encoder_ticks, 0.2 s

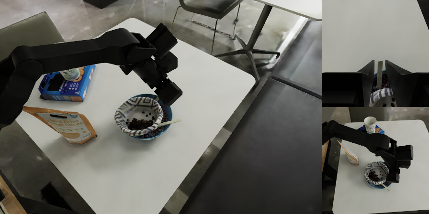R joints -16 138 124 -49 -1 -1, 554 -154 100, 44 -11 -89, -26 -97 0, 20. Camera 236 -405 572, 44 37 -82, 64 -77 0
1869,3615,3456,1489,2042,2039,20

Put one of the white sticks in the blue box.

1868,3626,3465,1491,2042,2039,0
